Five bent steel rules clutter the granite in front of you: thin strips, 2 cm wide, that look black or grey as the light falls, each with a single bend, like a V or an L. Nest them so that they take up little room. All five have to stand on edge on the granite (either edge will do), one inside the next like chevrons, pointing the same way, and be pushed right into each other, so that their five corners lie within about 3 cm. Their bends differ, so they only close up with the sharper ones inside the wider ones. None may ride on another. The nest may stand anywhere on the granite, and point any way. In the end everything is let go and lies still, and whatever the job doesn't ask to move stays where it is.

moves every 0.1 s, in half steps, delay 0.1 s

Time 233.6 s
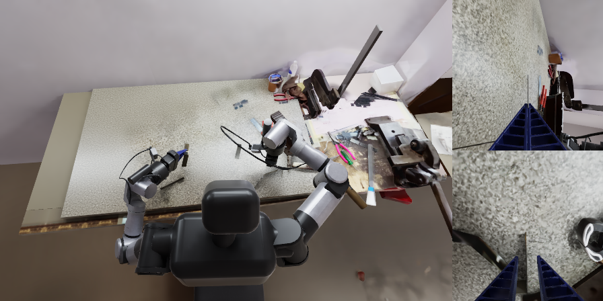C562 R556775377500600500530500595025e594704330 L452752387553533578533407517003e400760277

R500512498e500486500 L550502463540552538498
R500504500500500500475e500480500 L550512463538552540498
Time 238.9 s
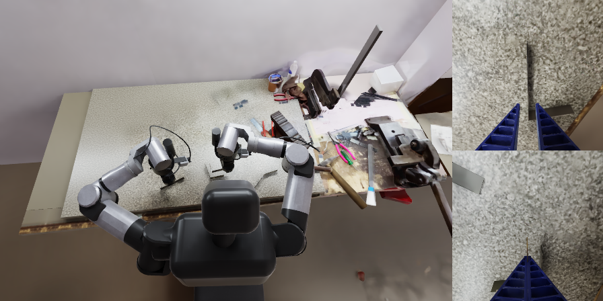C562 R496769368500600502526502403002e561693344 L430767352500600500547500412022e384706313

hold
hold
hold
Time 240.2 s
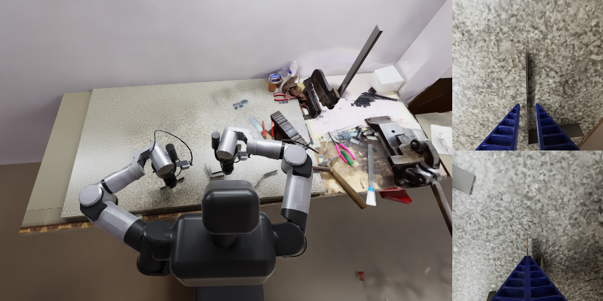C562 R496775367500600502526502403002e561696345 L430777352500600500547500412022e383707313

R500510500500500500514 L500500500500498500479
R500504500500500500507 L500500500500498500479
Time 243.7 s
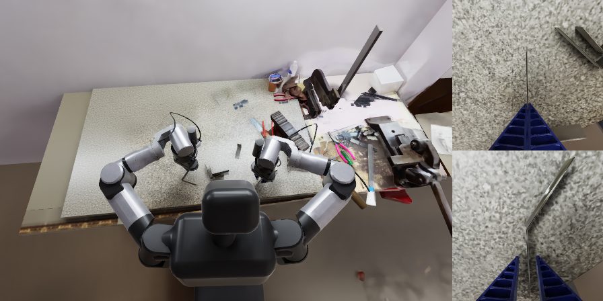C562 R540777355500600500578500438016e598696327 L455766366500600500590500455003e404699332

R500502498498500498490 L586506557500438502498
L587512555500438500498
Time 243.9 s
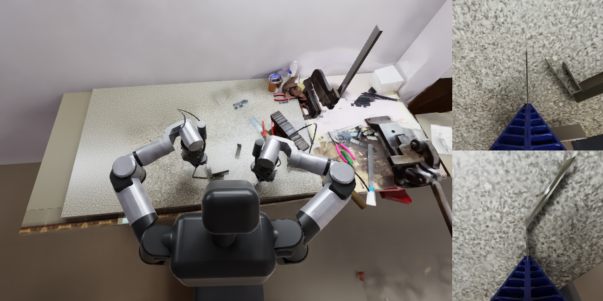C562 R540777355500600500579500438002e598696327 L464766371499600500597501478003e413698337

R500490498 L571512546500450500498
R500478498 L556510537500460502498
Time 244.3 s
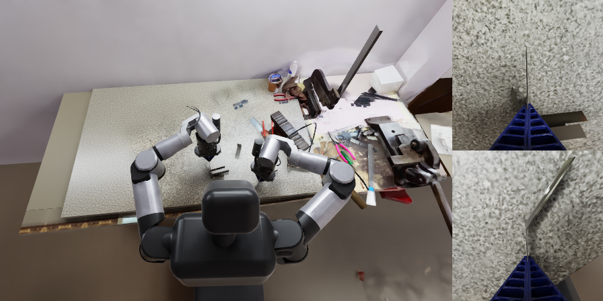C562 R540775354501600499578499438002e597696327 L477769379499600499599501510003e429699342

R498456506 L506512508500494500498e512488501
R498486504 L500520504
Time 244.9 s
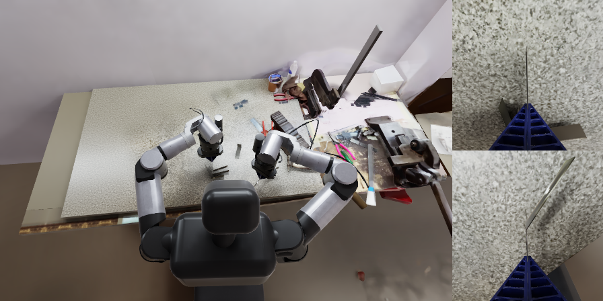C562 R540767354501600499578499438002e597692327 L480775381499600500599501516003e432700342

L500516498
L500508498
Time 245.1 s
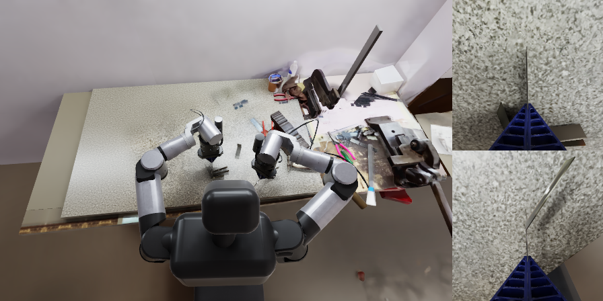C562 R540767354501600499578499438002e597692327 L480777381499600500599501516003e432701342

L502504498
L500504498
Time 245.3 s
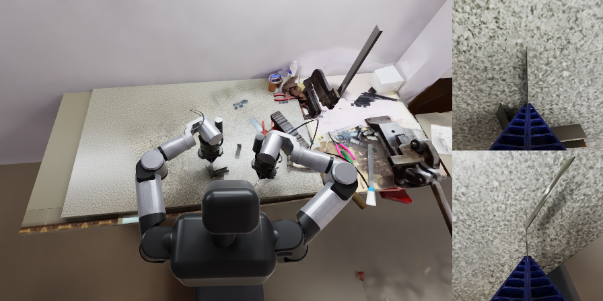C562 R540767354501600499578499438002e597692327 L480777381499600499599501516003e432701343

hold
hold
hold
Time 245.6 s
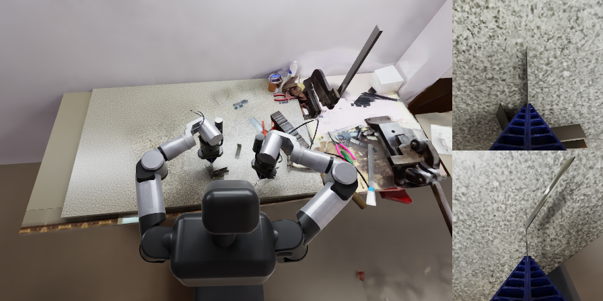C562 R540767354501600499578499438002e597692327 L480777381499600499599501516003e432701343

hold
R498500500500498500498 L500500500500500500514
R496498500500496500498 L500500500500500500507
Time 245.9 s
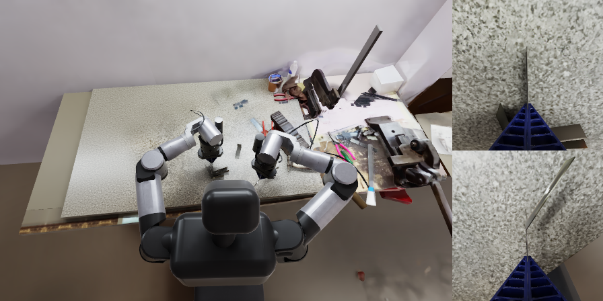C562 R540767354501600499578499438002e597692327 L480777381499600499599501516003e432701343

R488498501500488500498 L500474500
R482498499500482502498 L500448500
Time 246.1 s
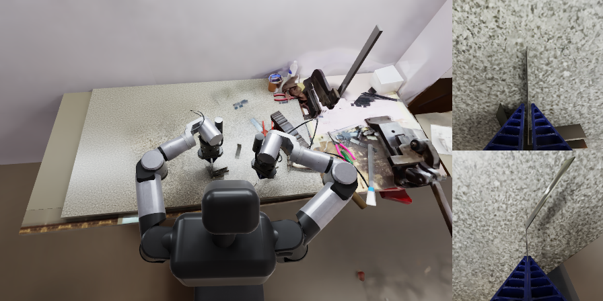C562 R539767355501600499580499440002e597692327 L480777381499600499599501516010e432701342

R474496500500474502498 L486436505504500500510
R466496500500468500498 L470442506506500500511
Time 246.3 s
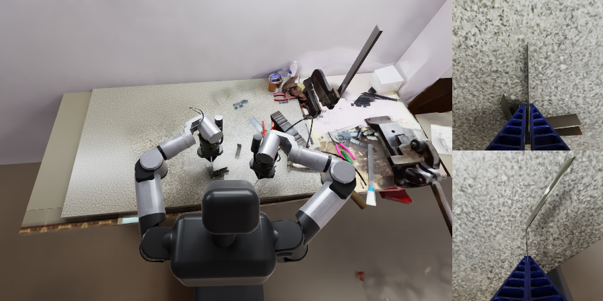C562 R538767354500600499585499447002e595692328 L479771381499600499599501516011e431698342

R454494501500456500498 L430454506514500501517
R448494501500446500498 L400464506520502503511
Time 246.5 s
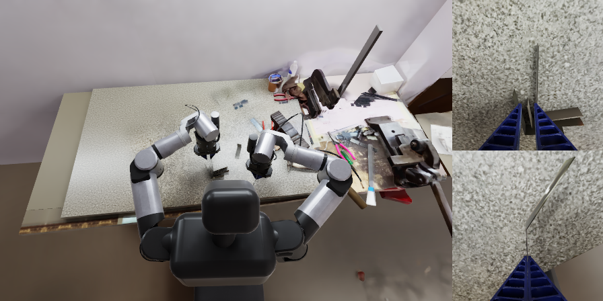C562 R534766354501600499591499459002e592693331 L474766381499600503599501517021e426695341

R438494504502438502498 L372472506522504503516
R432494504502432502498 L364474504524506503512
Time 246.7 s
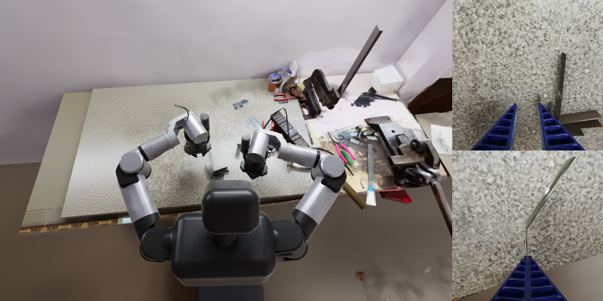C562 R528766354501600499598499480002e587694335 L462762383498599511599501516031e414692337

R430496502500430500498 L356478505524504503517
R430498502500432500498 L360482502524504503511
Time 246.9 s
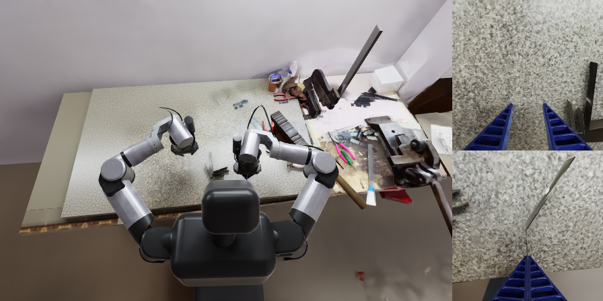C562 R521765354501600499600500507002e580694338 L447760384497598520599500515042e401690329

R430502502500432502498 L356486505526504504505
R432504502500430500498 L358490505526504504500
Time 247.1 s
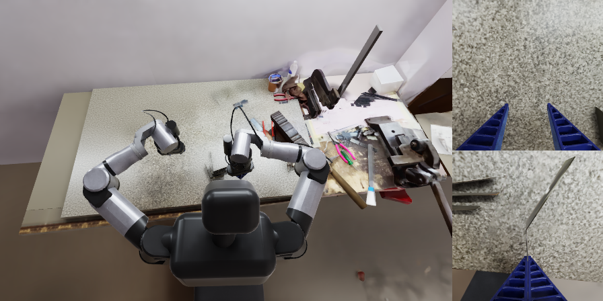C562 R514765354500600499595500532002e573695342 L432758385496595530599500513050e391688319

R432506500500430500498e429490516 L388496501518502503500
R432506500500432500498e431486512 L416500499512500501500
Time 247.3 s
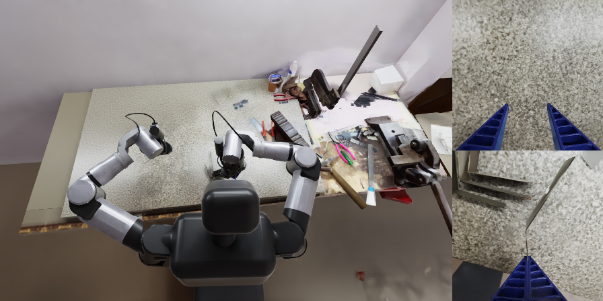C562 R507766354500600499582500557002e565695344 L418757385495592538599500512050e383687309

R434508502500432500498 L460500500506502500500
R430510500500432502498 L486502499
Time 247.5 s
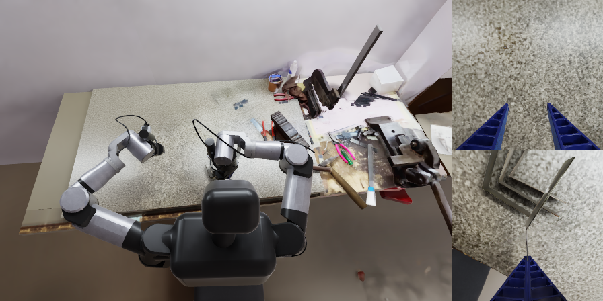C562 R500766354501600499565501576002e558694345 L411757385495591542599500511050e381686304

R442510502500444500498
R456508501502456500498
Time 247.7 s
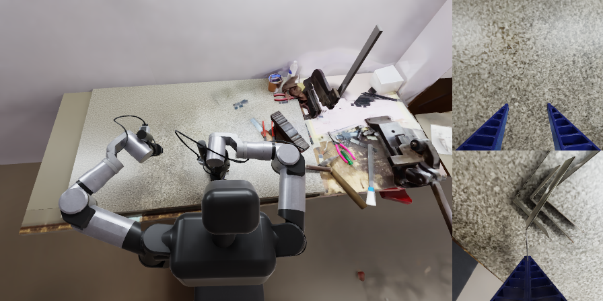C562 R493767354500600498544501590002e551695345 L410757385496591542599500511050e380686303

R472506502502472500498e472486498
R482504501500484500498e482482497
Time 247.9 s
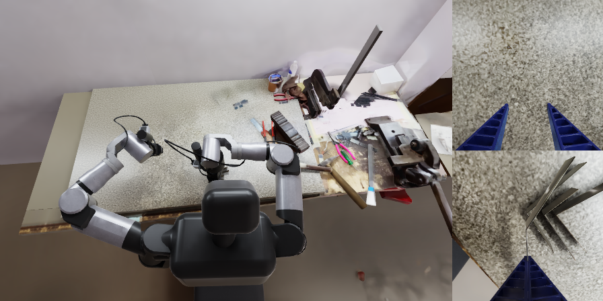C562 R489768354501600499531501595002e547695345 L410757385496591542599500511050e380686303

R492512502500494500498
R496522500
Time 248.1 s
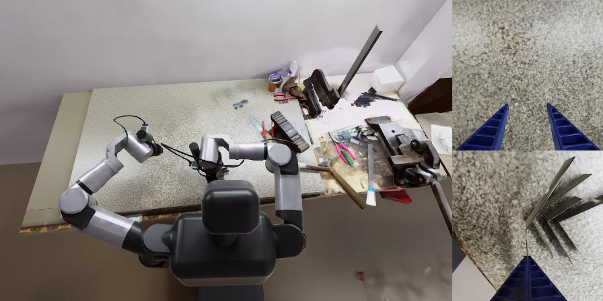C562 R487769355501600499527501596002e546693345 L410757385496591542599500511050e380686303

R500530500
R500536498
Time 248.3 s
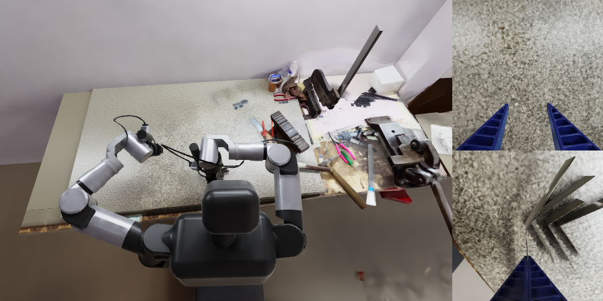C562 R487771355501600499526501596002e545694345 L410757385496591542599500511050e380686303

R498532496
R498526496
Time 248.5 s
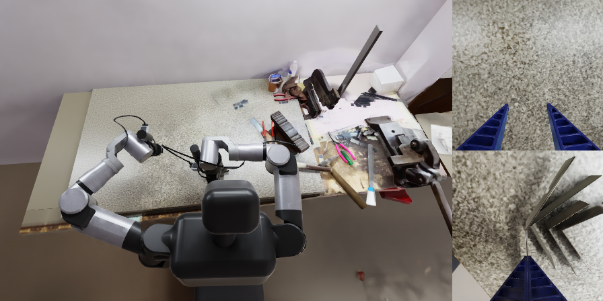C562 R487774355501600499526501596002e545696345 L410757385496591542599500511050e380686303

R498516498
R500510498
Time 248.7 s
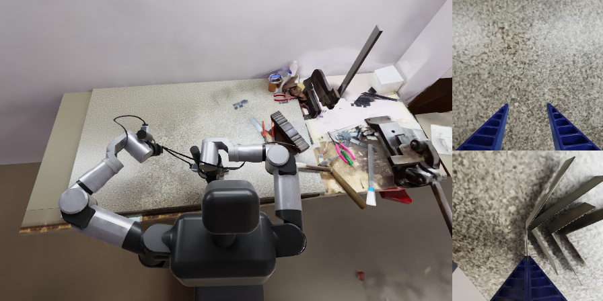C562 R487776355501600499526501596002e545697345 L410757385496591542599500511050e380686303

R498506498
R498504498
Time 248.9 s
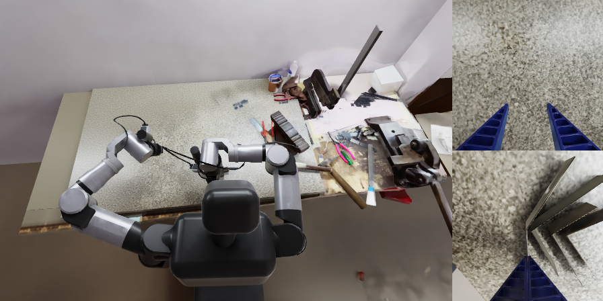C562 R487776355501600499526501596002e545697345 L410757385496591542599500511050e380686303

R498504498
R498504498
R498504498
hold
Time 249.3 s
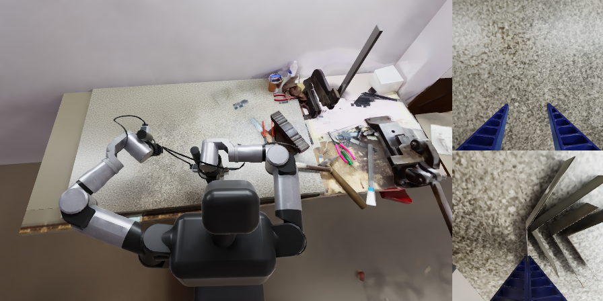C562 R487777355501600499526501596002e545698345 L410757385496591542599500511050e380686303

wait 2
R500504498
R500504498500500500514
R500502500500500500507
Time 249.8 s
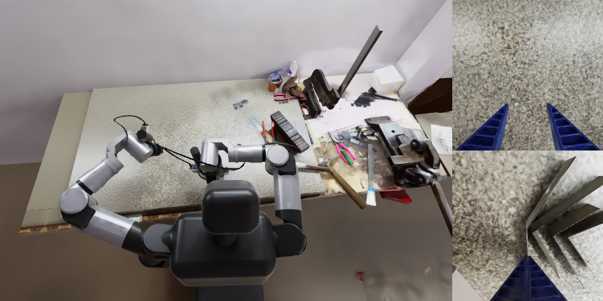C562 R487777354500600499526501596004e545698345 L410757385496591542599500511050e380686303

hold
hold
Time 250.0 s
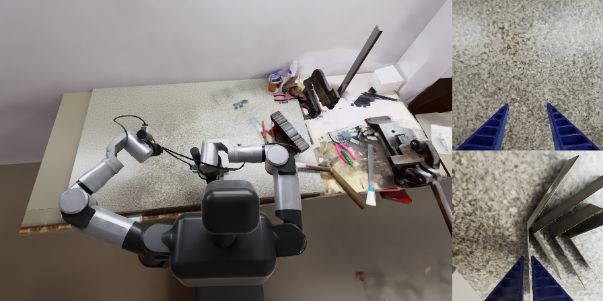C562 R487778354501600499526501596009e545698345 L410757385496591542599500511050e380686303

hold
hold
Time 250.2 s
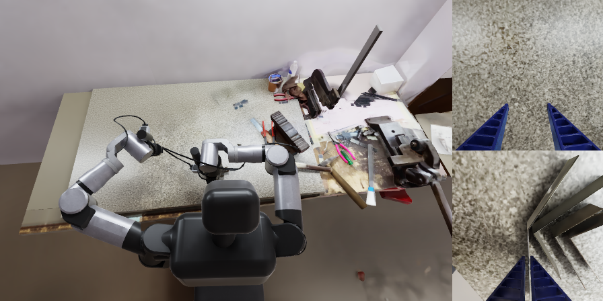C562 R487778354501600499526501596008e545698345 L410757385496591542599500511050e380686303

hold
R500474502
R500448500
R502440506502498504500
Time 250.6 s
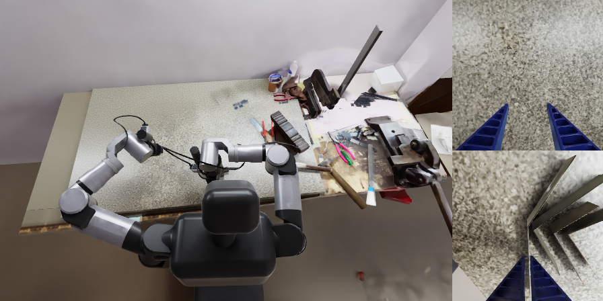C562 R487774354501600499526501596008e545696345 L410757385496591542599500511050e380686303

R507448512504498506500
R528464528509498515506
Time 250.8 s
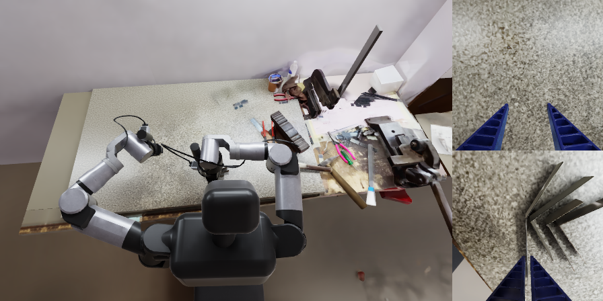C562 R488768355499600500526500597008e548693345 L410757385496591542599500511050e380686303

R543476546514496527506
R568484558518494537507
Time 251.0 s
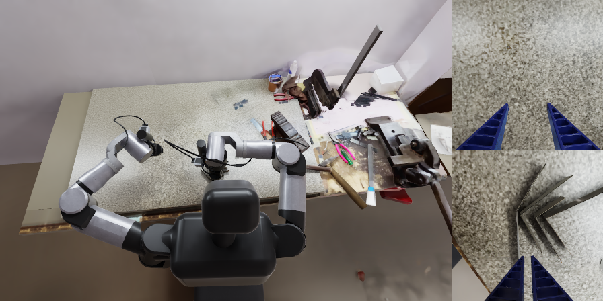C562 R491765359491600504525498597012e556692344 L410757385496591542599500511050e380686303

R578484561523492543500
R584490565523494543505
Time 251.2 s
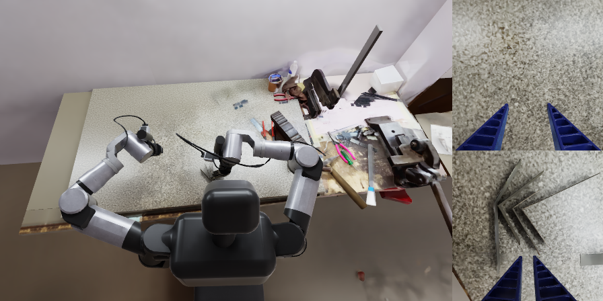C562 R498763367476597512523494597016e572693341 L410757385496591542599500511050e380686303

R582494563523494543500
R578500567521496543505
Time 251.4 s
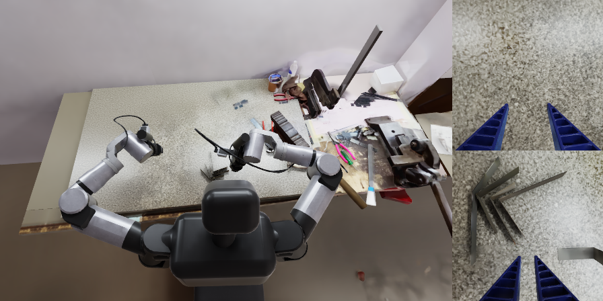C562 R506761374461590519521489597019e589695333 L410757385496591542599500511050e380686303

R572504570521496543500
R559508579521498545500
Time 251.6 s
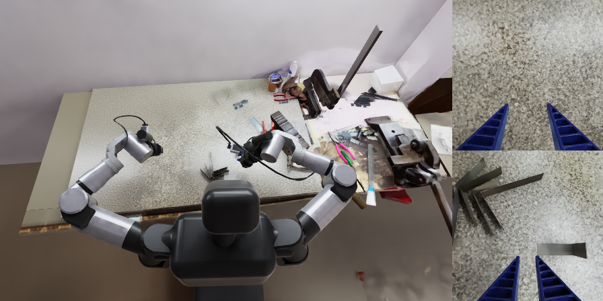C562 R512761379449583523520485597021e599697326 L410757385496591542599500511050e380686303

R549514585521498545500
R532514570514500533500
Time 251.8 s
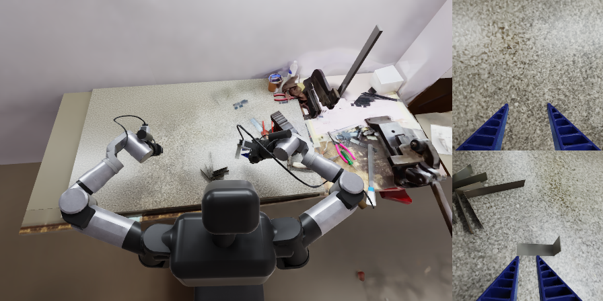C562 R519761389433568529520478596022e606703318 L410757385496591542599500511050e380686303

R517514555509502523500e494576496
R504504528505500512500e492554498
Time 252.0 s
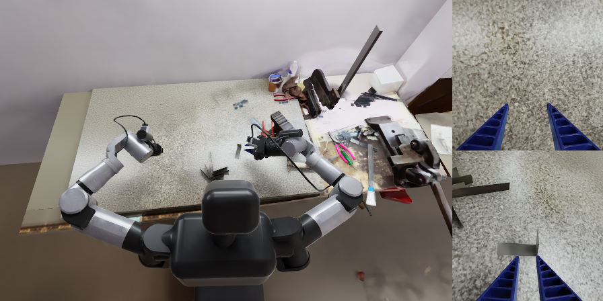C562 R521763396426559532522476595022e606709317 L410757385496591542599500511050e380686303

R504504508
R498496502
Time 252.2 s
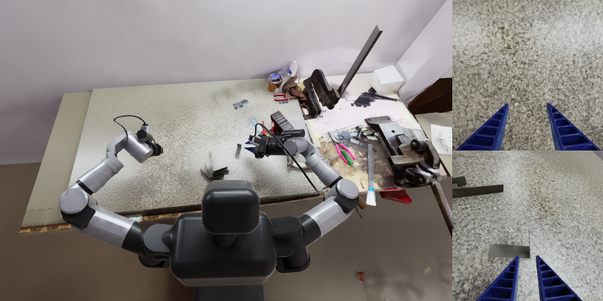C562 R522763398424556533523476594022e606714317 L410757385496591542599500511050e380686303

hold
hold
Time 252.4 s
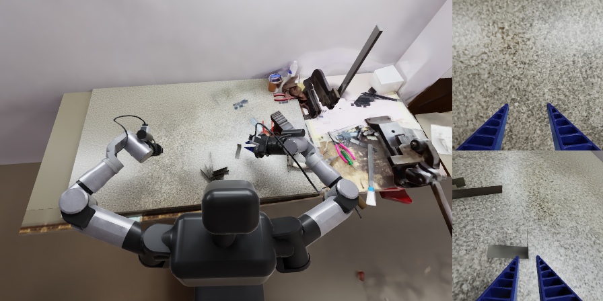C562 R522763399424556533523476594022e605714317 L410757385496591542599500511050e380686303

hold
R486508505
R475516514
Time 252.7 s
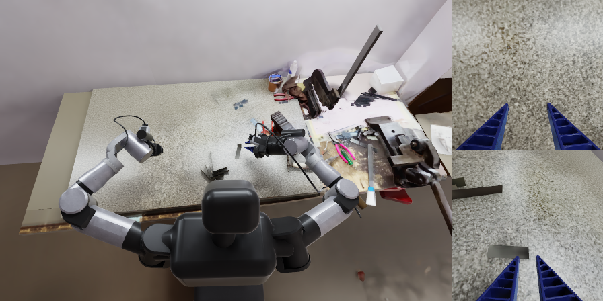C562 R521764399424556533523476594022e605715317 L410757385496591542599500511050e380686303

R469520516
R471520514e477534515
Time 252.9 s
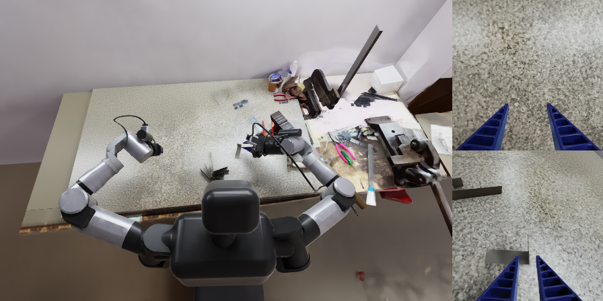C562 R518765400424556532522476594022e603717319 L410757385496591542599500511050e380686303

R483512509e484532507
R496504502
